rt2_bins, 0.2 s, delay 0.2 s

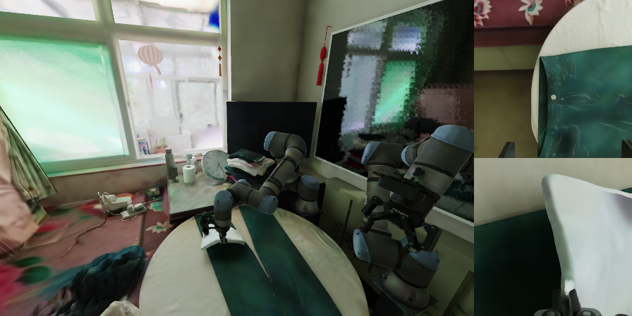R 663 -136 87, -5 -31 -95, -13 -94 31, 9. L 370 356 419, 48 0 -88, -1 -100 0, 88. Camera 840 580 792, -32 -88 -35, -94 34 0

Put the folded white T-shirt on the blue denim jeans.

0 128 128 129 128 128 128 172 128 128 128 128 128 128 0
